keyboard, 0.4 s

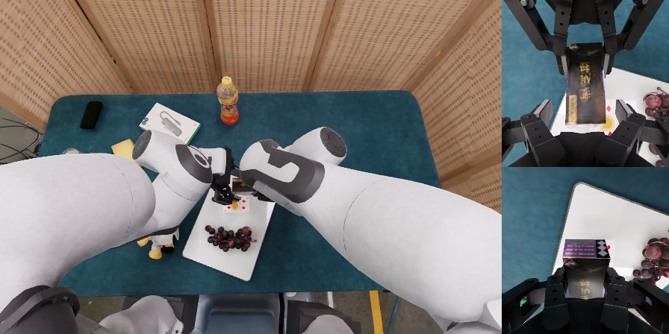R 26 766 232, -43 90 0, -1 0 -100, 38. L -32 767 235, 57 82 -1, -2 0 -100, 76. Camera 878, 1 93 36, 100 -1 0

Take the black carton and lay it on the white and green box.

R> x38 L> r1 x4
